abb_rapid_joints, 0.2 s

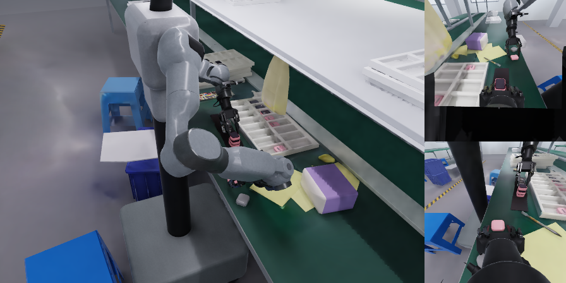R joints 79 -28 -145 98 8 22 -68, 176 -267 14, -12 69 -71, 99 17 0, 69. L joints 49 -48 18 -109 1 27 50, 280 -24 56, -1 -71 -70, -100 2 0, 42. Camera -251 -1084 878, 30 75 -59, 93 -37 0
T_ROB_R: MoveAbsJ [78.8,-28.4,-145.2,98.2,8.0,22.1,-68.1], vmax, fine, tool0;
T_ROB_R: g_MoveTo 68.7;
T_ROB_L: MoveAbsJ [49.1,-48.5,17.6,-108.9,0.7,27.0,50.3], vmax, fine, tool0;
T_ROB_L: g_MoveTo 41.5;

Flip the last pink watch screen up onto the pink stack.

T_ROB_R: MoveAbsJ [78.4,-28.2,-145.2,98.4,8.0,22.1,-67.7], vmax, fine, tool0;
T_ROB_R: g_MoveTo 29.2;
T_ROB_L: MoveAbsJ [49.7,-49.2,17.2,-108.4,1.5,26.6,50.5], vmax, fine, tool0;
T_ROB_L: g_MoveTo 24.6;
